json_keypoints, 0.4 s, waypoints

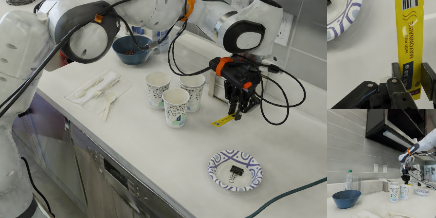R 626 -214 101, -16 4 -99, 21 98 0, 26. Camera -94 -645 782, 54 56 -63, 72 -70 -1
{"arm": {"points": [645.5, -218.4, 219.8, 621.2, -236.3, 101.4, 630.9, -191.1, 101.6]}}

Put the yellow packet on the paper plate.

{"arm": {"points": [552.7, -314.5, 223.8, 534.0, -321.2, 105.0, 537.9, -301.5, 105.0]}}
